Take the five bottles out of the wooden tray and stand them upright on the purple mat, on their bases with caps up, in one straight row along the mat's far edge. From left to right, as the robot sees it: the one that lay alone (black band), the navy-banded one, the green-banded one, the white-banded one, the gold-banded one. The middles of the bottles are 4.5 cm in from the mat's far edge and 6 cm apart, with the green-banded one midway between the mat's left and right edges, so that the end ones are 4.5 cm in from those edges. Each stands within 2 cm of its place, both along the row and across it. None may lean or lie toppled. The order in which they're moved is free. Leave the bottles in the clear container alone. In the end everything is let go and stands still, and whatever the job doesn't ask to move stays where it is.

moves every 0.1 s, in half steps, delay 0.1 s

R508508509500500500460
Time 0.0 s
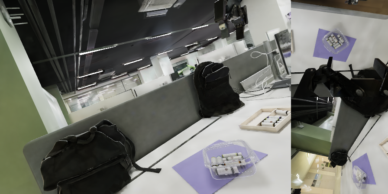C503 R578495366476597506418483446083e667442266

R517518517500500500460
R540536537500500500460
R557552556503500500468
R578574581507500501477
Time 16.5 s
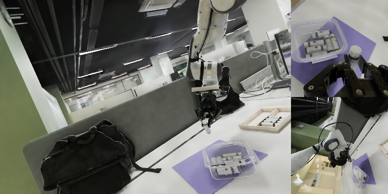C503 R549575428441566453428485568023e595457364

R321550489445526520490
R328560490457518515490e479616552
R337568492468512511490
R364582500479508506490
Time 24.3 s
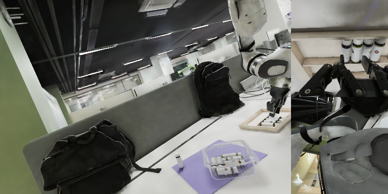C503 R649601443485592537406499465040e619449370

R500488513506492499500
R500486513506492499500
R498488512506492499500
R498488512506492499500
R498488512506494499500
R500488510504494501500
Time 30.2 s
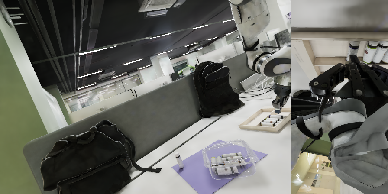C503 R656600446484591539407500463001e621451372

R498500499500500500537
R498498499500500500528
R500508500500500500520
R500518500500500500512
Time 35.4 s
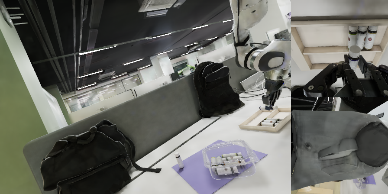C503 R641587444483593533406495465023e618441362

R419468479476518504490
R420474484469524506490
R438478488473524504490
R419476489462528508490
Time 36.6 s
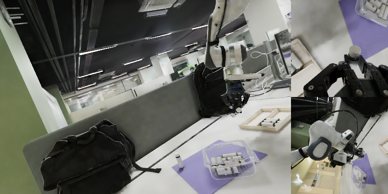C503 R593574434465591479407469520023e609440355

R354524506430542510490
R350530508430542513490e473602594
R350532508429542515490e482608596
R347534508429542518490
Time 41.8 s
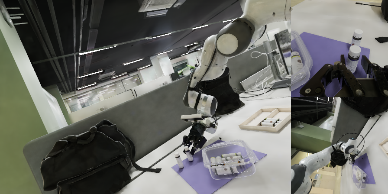C503 R520600429427542446441500581039e597490381

R518474512
R539450521
R560428528
R597408527504494498500
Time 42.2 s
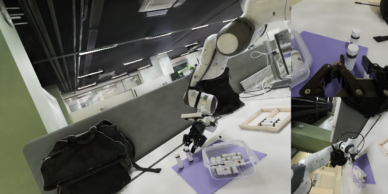C503 R522598432427543447441499581040e598488381

R626398522510490498500
R644410506525480494500
R650426490539472493500
R641444475548464492500
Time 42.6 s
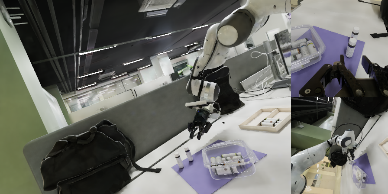C503 R542587440433553447435493576040e603478381

R630458466554460490500
R624474467558460488500
R619482467563458486500
R622486467564458487500
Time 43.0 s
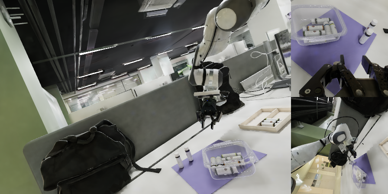C503 R559583440446568451422481560040e604466376

R623486468564458487500e515382417
R626488468563456489500e524386416
R627488466563456489500
R627488466563456489500
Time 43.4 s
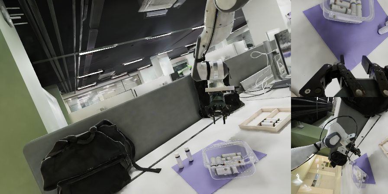C503 R579584442463587469409473531040e605453367

R627490466561456488500
R624492467561456488500
R624496467563454486500
R625498469563454486500
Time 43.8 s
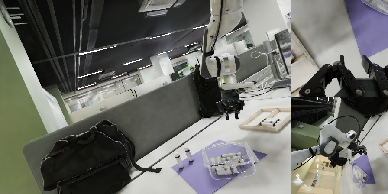C503 R598585442475596492403475502040e608444360

R622500473561454488500
R613504475557458490500
R586500477543468491500
R576498482538472492500
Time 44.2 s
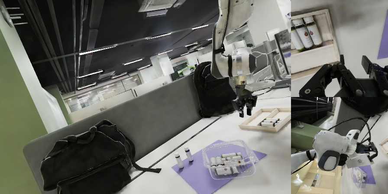C503 R615588441481597516404485477040e613440358

R563494486532476492500
R569502494532476492500
R567506493526480493500
R581518496526480493500
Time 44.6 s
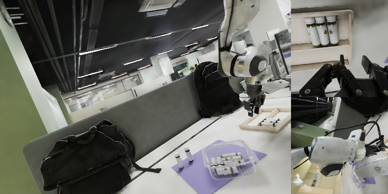C503 R624589441481594528407492465040e618440360

R574520501523482493500
R581536508519486492500
R581552514514488496500
R572562519510490498500
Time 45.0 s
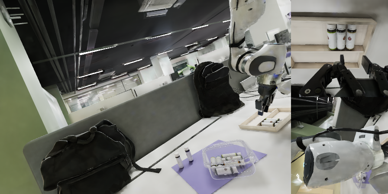C503 R635592441482592536409498459040e622442364

R565568519507494498500
R542542511506496499500
R522516502e513510513
R507498501
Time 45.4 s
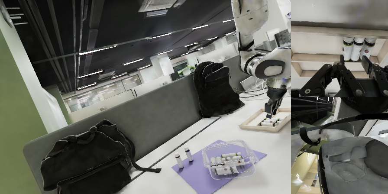C503 R643600441482592536410499457040e624447369

R500490500
R499488502
R500490500
R500490500
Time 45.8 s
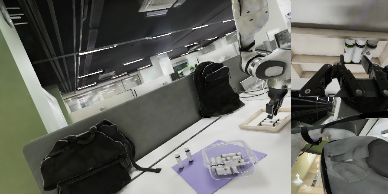C503 R643600441482592536410500457040e624447369

R500490500
R500490500
R498490499
R497492497
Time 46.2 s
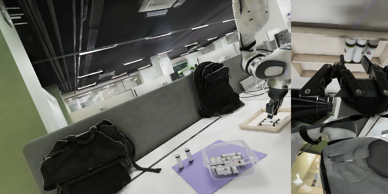C503 R644600442482591538410500457040e625447369

R497494495
R495498493
R496500492
R498502493
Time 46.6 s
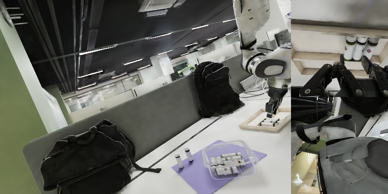C503 R643599442482591538410500456040e625446369

R500502497
R501500498
hold
hold
R500508500500498500460
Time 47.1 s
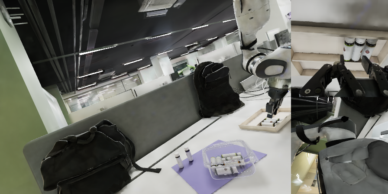C503 R643599441481591538410500456040e625446369

R499518502498496499460
R500524500498498499463
R502532501498498499472
R503536500498500499481
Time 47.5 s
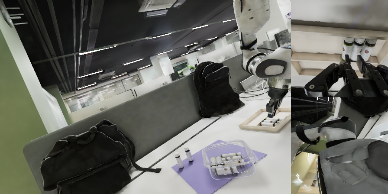C503 R643599441480590538411500455010e625446369

R504540501498500499490
R509540502
R509540505
R515538507
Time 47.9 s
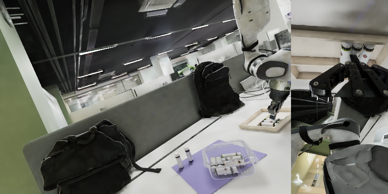C503 R642602439480590538411499455000e625448370

R521536509
R530532514
R539534516
R546532519
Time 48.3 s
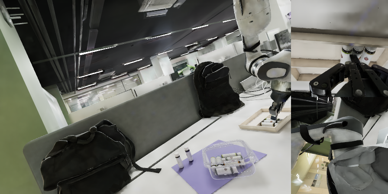C503 R643603440479590539411499455000e626448371

R551532523
R552532524
R549532522495498496500
R536518519495500496500
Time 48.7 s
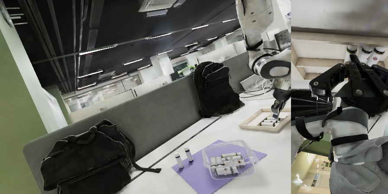C503 R648603442480590540411500455000e627449372

R522504515495500496500
R502492510494502498500
R489480507
R489482507
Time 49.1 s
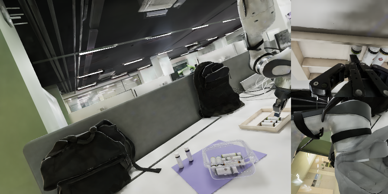C503 R651602443479590539411499454000e629449372

R492486504
R497494497495502496500
R501500493494502495500
R502502491494502495500
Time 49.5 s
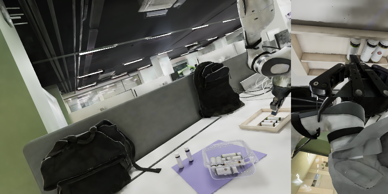C503 R649600444479589539411499454000e628448371

R502502494495502493500
hold
hold
hold
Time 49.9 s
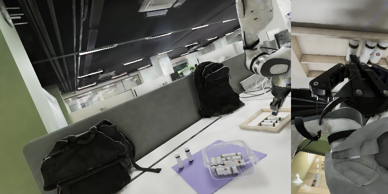C503 R649600444481591537411500455000e627448371

R506500502
R506500502
R504502501
hold
